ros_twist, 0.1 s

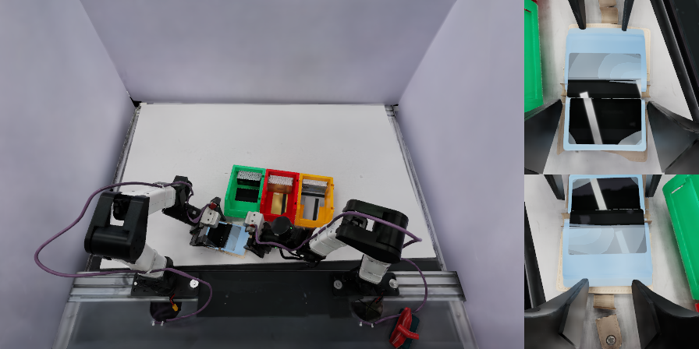R 139 55 24, 25 85 -46, 96 -29 -2, 44. L 163 155 39, -21 -82 -53, -97 25 0, 90. Camera -169 17 957, 52 -1 -86, 0 -100 1

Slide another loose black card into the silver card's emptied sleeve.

right_twist: {linear: {x: -0.003, y: 0.005, z: -0.006}, angular: {x: 0.01, y: -0.03, z: -0.04}}
right_gripper: {position: 0.044}
left_twist: {linear: {x: 0.000, y: 0.000, z: 0.000}, angular: {x: 0.00, y: 0.00, z: 0.00}}
left_gripper: {position: 0.089}
